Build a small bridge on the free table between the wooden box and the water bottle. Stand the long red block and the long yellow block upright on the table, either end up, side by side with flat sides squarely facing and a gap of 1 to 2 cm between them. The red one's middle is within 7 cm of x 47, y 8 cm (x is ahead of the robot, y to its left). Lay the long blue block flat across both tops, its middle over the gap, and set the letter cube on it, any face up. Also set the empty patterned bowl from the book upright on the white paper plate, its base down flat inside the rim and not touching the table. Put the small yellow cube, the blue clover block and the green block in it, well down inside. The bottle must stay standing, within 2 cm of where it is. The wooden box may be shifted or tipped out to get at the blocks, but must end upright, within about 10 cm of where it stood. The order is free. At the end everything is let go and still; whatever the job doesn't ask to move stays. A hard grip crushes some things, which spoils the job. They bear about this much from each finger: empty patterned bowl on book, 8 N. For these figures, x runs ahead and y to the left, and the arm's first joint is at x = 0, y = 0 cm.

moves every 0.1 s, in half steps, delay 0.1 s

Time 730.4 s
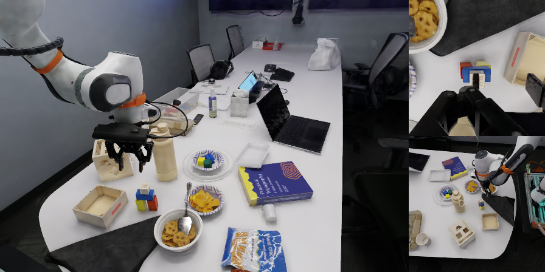C532 R438614386487599489401487503059e415469312

done
